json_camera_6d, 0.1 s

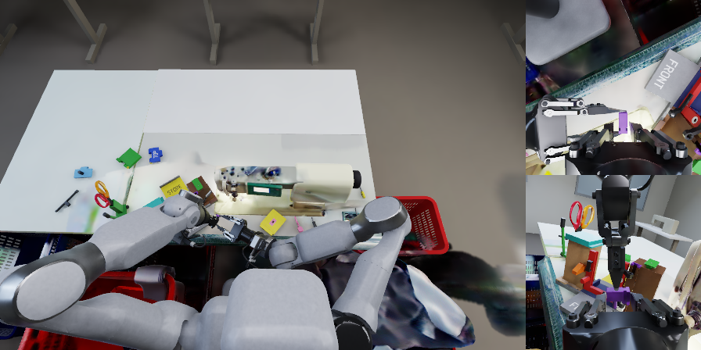R -172 172 1075, -82 -33 47, 44 -89 14, 32. L -180 166 1050, 15 22 96, -88 -41 23, 21. Camera 1171, -2 -44 -90
{"right": {"position": [-0.172, 0.172, 1.075], "rotation": [-0.369, -0.323, -0.872, 0.439, -0.887, 0.142], "gripper": 0.032}, "left": {"position": [-0.180, 0.166, 1.050], "rotation": [-0.447, 0.884, -0.136, -0.883, -0.411, 0.229], "gripper": 0.021}}

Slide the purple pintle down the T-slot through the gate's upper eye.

{"right": {"position": [-0.172, 0.171, 1.075], "rotation": [-0.371, -0.320, -0.872, 0.437, -0.888, 0.140], "gripper": 0.000}, "left": {"position": [-0.182, 0.166, 1.051], "rotation": [-0.442, 0.886, -0.138, -0.885, -0.406, 0.227], "gripper": 0.022}}
